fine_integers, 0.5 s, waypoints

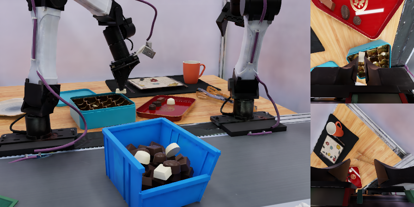R 266 -401 258, 56 -37 -74, -71 -67 -21, 84. L 214 42 96, -10 -34 -93, -99 10 7, 20. Camera -860 203 354, 93 -24 -29, -25 -97 0
26621,-40062,25777,25674,-12269,10923,8440,21377,4221,9646,18987,-20842,2717,1952

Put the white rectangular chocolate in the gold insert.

26628,-40058,25786,25668,-12261,10950,8440,23588,8950,10237,22121,-18326,4012,716
